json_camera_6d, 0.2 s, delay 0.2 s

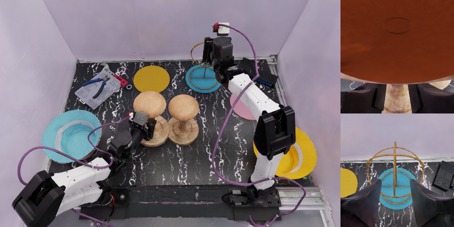R 183 -272 946, 0 -71 71, 100 -1 -1, 50. L -80 26 910, 47 -72 51, 88 41 -23, 31. Camera 958, -2 -50 -86
{"right": {"position": [0.183, -0.272, 0.946], "rotation": [-0.014, -0.709, -0.705, 1.000, -0.009, -0.012], "gripper": 0.050}, "left": {"position": [-0.080, 0.026, 0.910], "rotation": [0.040, -0.559, -0.828, 0.884, 0.407, -0.232], "gripper": 0.031}}

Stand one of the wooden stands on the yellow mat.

{"right": {"position": [0.183, -0.272, 0.946], "rotation": [-0.014, -0.709, -0.705, 1.000, -0.008, -0.012], "gripper": 0.050}, "left": {"position": [-0.085, -0.041, 0.916], "rotation": [0.005, -0.529, -0.849, 0.899, 0.374, -0.228], "gripper": 0.000}}
